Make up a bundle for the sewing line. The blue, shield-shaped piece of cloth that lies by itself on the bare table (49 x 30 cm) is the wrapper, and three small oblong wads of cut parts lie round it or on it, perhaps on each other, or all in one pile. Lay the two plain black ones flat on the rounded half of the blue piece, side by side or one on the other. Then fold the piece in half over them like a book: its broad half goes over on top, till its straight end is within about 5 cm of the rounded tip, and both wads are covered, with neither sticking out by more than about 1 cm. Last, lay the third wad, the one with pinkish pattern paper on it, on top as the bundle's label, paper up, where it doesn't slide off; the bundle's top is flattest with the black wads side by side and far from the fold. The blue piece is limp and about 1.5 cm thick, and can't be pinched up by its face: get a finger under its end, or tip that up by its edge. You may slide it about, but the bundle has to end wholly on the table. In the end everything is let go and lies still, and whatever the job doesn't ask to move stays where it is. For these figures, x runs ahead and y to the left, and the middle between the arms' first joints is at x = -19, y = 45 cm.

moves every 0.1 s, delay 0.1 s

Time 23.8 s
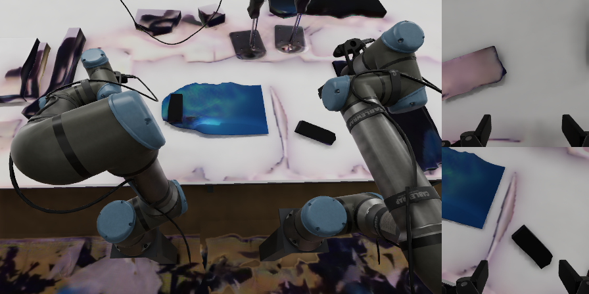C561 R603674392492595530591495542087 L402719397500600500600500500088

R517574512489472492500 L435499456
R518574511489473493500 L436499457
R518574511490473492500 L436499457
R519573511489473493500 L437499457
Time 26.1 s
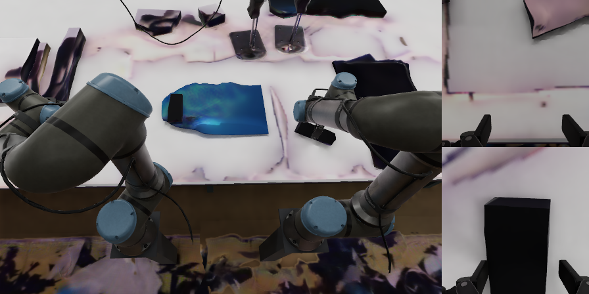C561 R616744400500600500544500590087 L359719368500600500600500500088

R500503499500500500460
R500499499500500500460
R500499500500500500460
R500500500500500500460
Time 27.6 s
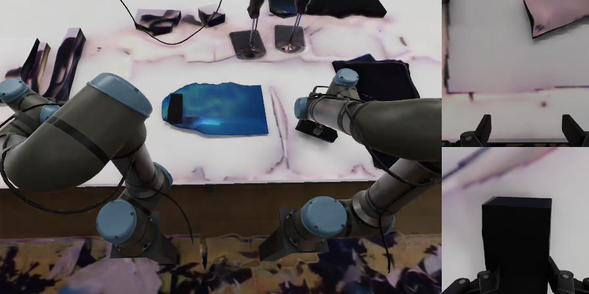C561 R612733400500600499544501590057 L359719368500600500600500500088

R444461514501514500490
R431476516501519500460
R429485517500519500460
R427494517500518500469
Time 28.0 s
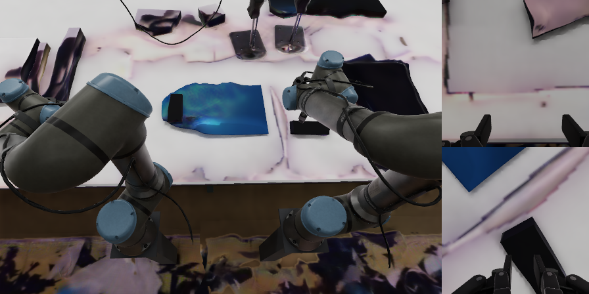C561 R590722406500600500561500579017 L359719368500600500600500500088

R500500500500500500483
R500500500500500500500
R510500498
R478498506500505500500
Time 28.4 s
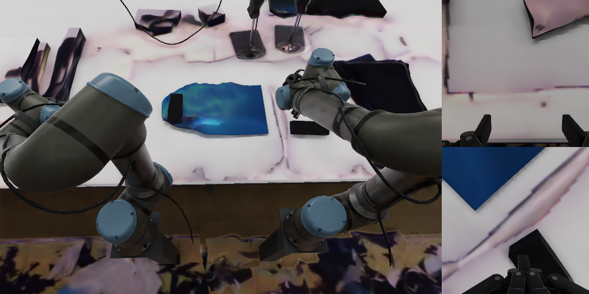C561 R584722407500600500566500575000 L359719368500600500600500500088

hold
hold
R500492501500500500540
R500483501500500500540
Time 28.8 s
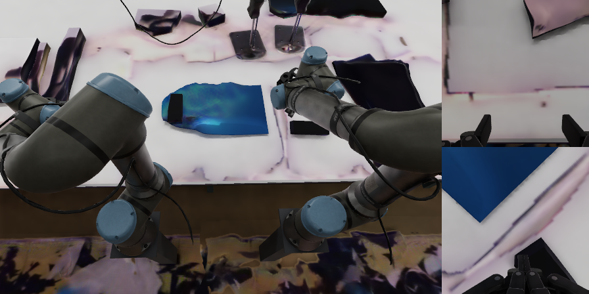C561 R584722407500600500566500576000 L359719368500600500600500500088

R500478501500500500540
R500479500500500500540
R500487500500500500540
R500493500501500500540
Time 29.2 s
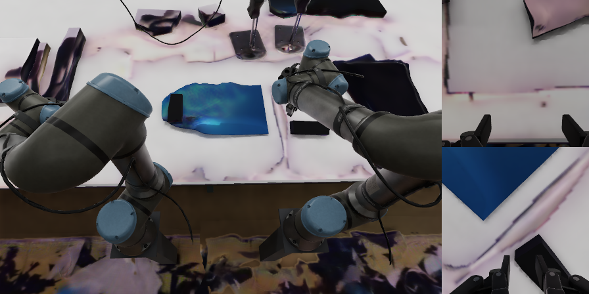C561 R584715407500600499566500576047 L359719368500600500600500500088

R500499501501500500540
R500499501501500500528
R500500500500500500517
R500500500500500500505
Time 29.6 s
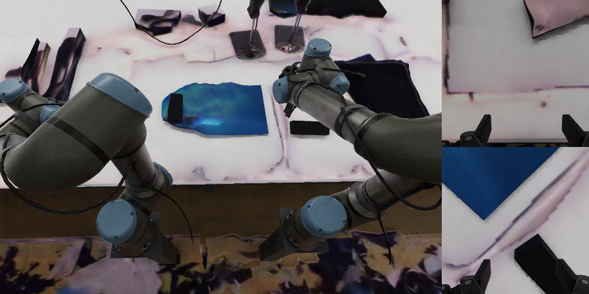C561 R584714407500600500566500576087 L359719368500600500600500500088

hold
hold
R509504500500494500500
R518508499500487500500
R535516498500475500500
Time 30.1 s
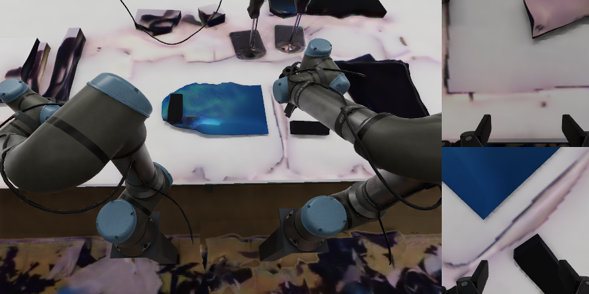C561 R586715407500600500560500580087 L359719368500600500600500500088

R545520497500469500500
R551522497500465500500
R550522497499466500500
R538517498499473500500
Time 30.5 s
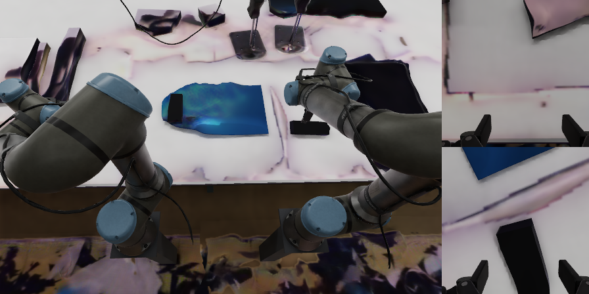C561 R603722406500600500524500597087 L359719368500600500600500500088

R528513498500481500500
R513506499500491500500
R506503499500496499500
hold
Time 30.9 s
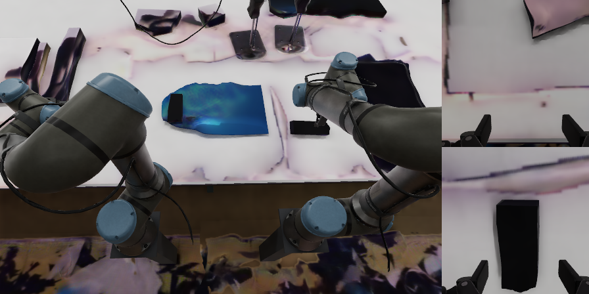C561 R610726406500600500507500600087 L359719368500600500600500500088

hold
hold
hold
R500510499
R500520500
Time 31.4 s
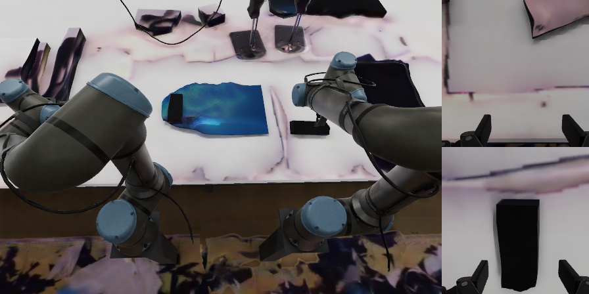C561 R610726406500600500507500600087 L359719368500600500600500500088

R500533500500499501500
R500539500
R500537499
R500530499
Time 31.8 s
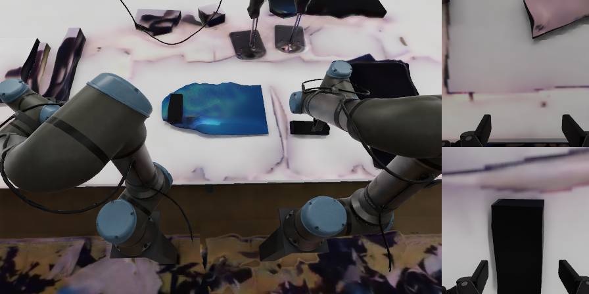C561 R610739406500600500506500600087 L359719368500600500600500500088

R500520500
R500516500
R500508500500500500460
R500503499500500500460
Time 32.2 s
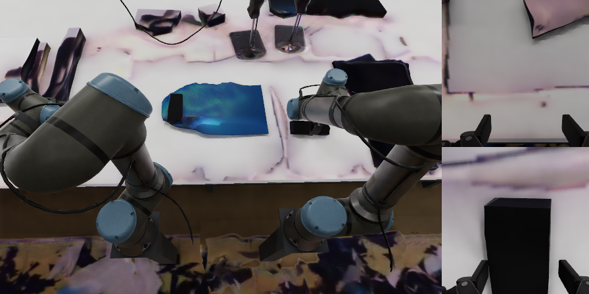C561 R610744406500600500506500600087 L359719368500600500600500500088

R500499500500500500460
R500499500500500500460
R500500500500500500460
R500500500500500500460
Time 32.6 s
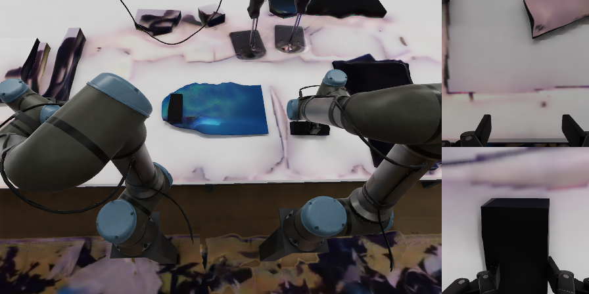C561 R610744406500600500506500600057 L359719368500600500600500500088

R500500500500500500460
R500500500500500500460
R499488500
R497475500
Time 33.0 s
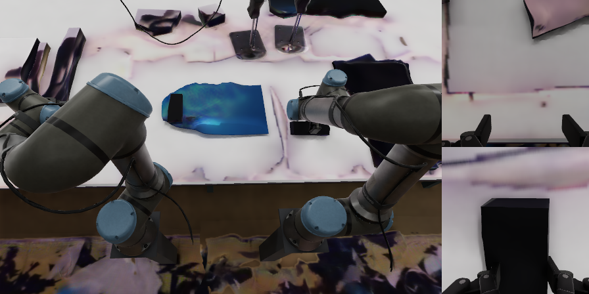C561 R610744406500600500506500600057 L359719368500600500600500500088

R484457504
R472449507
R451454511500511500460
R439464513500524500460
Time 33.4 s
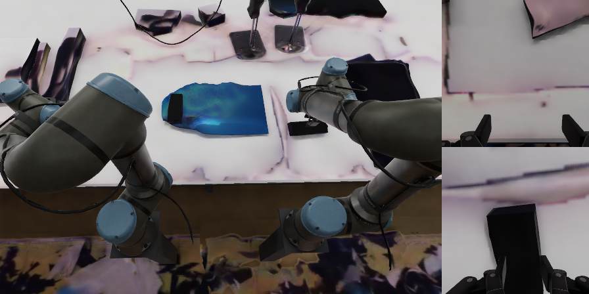C561 R601728408500600500508500600039 L359719368500600500600500500088

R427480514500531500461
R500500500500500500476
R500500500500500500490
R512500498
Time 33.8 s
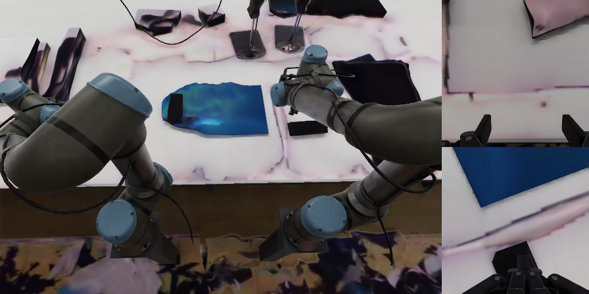C561 R593725409500600499522501598000 L359719368500600500600500500088

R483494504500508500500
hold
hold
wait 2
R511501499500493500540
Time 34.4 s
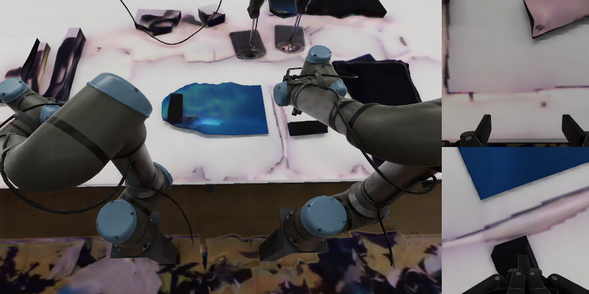C561 R589723410500600500529500596000 L359719368500600500600500500088

R522503497500487500540
R538505494500478500540
R546506492501474500540
R542505493501476500540
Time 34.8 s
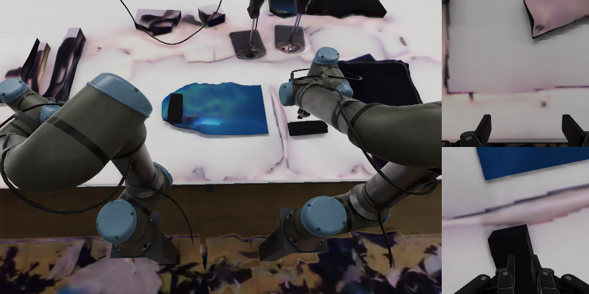C561 R600725408500600500506501600036 L359719368500600500600500500088

R533504495500481500540
R516502498500491499540
R508502499500496499528
R500500500500500500517
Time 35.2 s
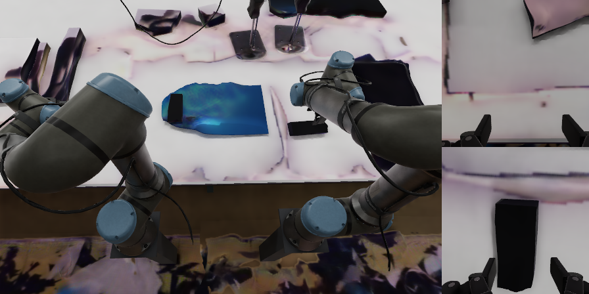C561 R608726407500600500490500599082 L359719368500600500600500500088

R500500499500500500505
hold
hold
hold
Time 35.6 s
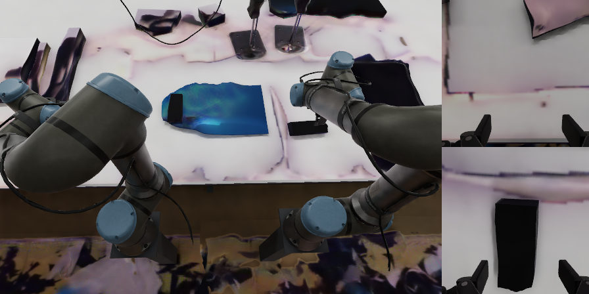C561 R608726407500600500490500600087 L359719368500600500600500500088

hold
R500510499
R500520498
R500534497500501500500
R499541497
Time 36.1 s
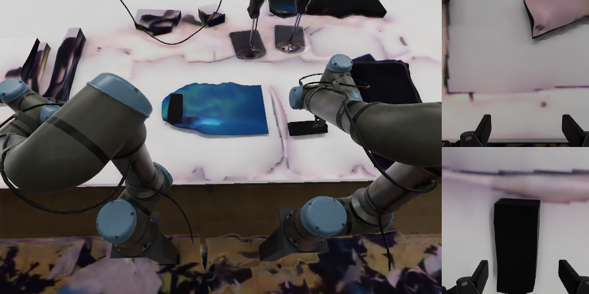C561 R608731407500600500490500600087 L359719368500600500600500500088

R499539498
R499532498
R500522499
R500517499
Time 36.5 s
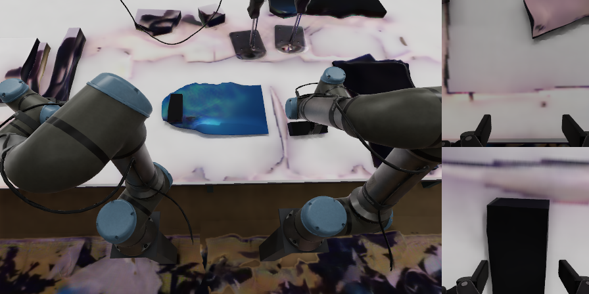C561 R608743406500600500491500600087 L359719368500600500600500500088

R500508500500500500460
R500503499500500500460
R500500499500500500460
R500500500500500500460
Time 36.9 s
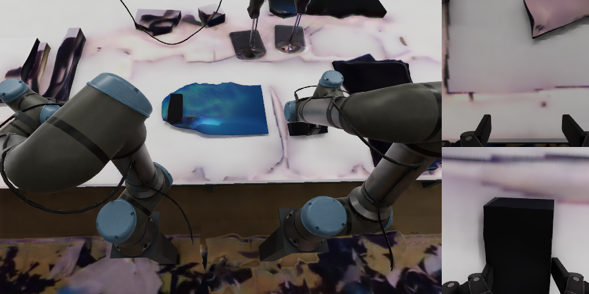C561 R608745406500600500491500600060 L359719368500600500600500500088

R500500500500500500460
R500500500500500500460
R500500500500500500460
R500496500500500500460
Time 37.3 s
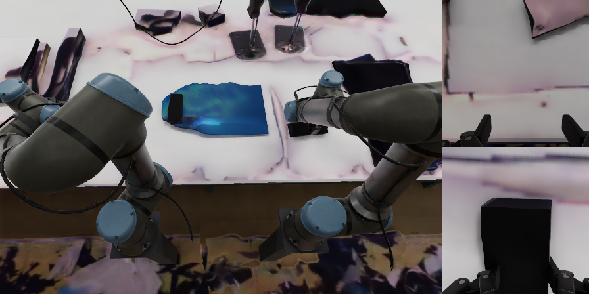C561 R608745406500600500491500600057 L359719368500600500600500500088

R500492500
R500489500
R500489501
R500493501
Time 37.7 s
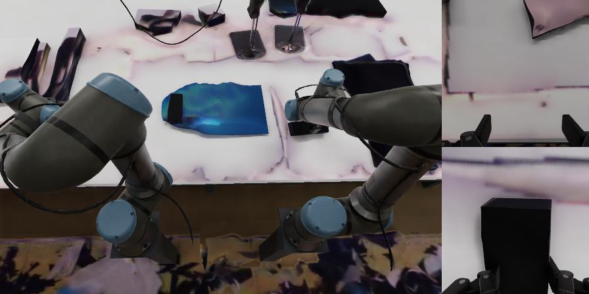C561 R608742406500600500491500600057 L359719368500600500600500500088

R500496501
hold
hold
R489496503500505500490
R477493505500509500490
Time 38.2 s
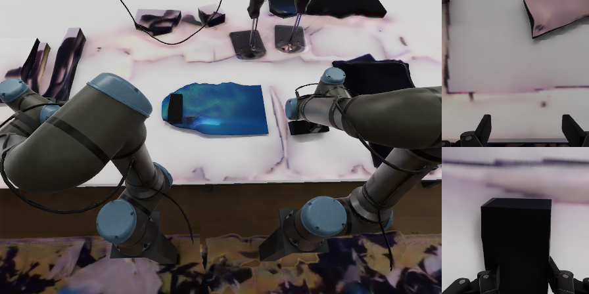C561 R607741406500600500492500600057 L359719368500600500600500500088

R458489509500516500490
R449488511500519501490
R441489512500523501490
R440492512500524500490
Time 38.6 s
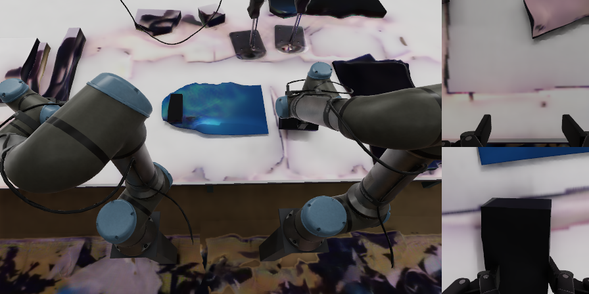C561 R590738410500600500514500599057 L359719368500600500600500500088

R438495512500525500490
R439498512500525500490
R440500512500525500490
R439500512499525500490
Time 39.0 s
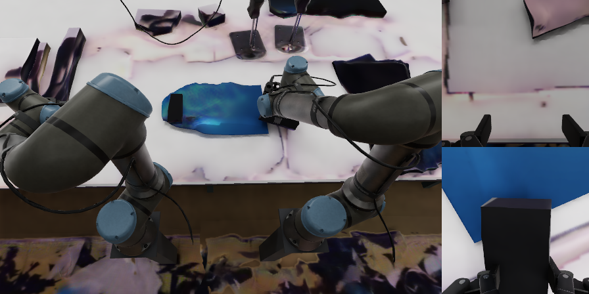C561 R568736414500600500544500590057 L359719368500600500600500500088

R439500512499525500490
R439500512499525500490
R439501512500525500490
R439501512500525500490
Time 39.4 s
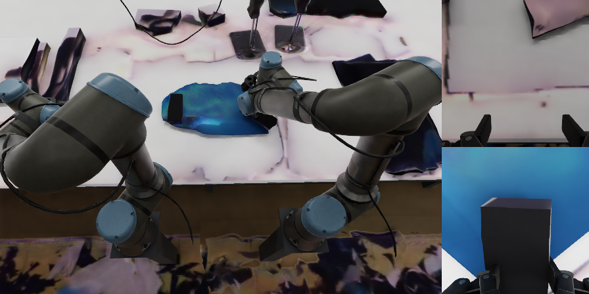C561 R546736419500600500570500571057 L359719368500600500600500500088

R439501511500525500490
R439500511500525500490
R439500512500525500490
R439500512500525500490
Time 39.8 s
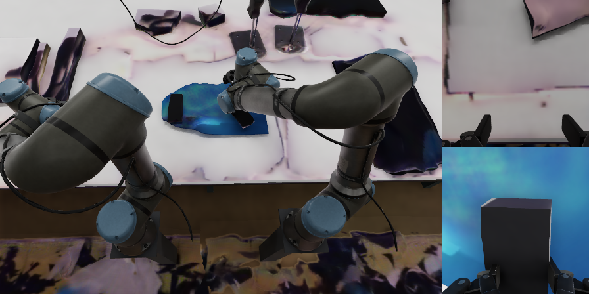C561 R524736424500600500589500546057 L359719368500600500600500500088

R439501512499525500490
R439501511499524500490
R440501511499524500490
R441502511500524500490
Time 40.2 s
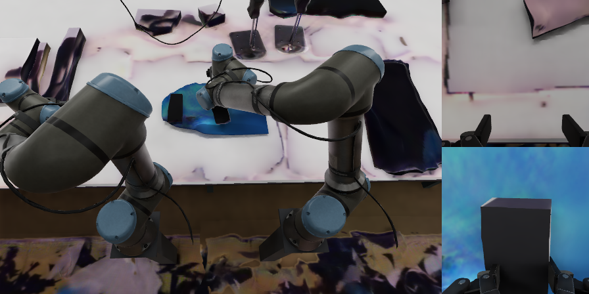C561 R502736428500600500599500517057 L359719368500600500600500500088

R450503510500518500490
R458504508500511500490
R465505506500503500490
R466506506
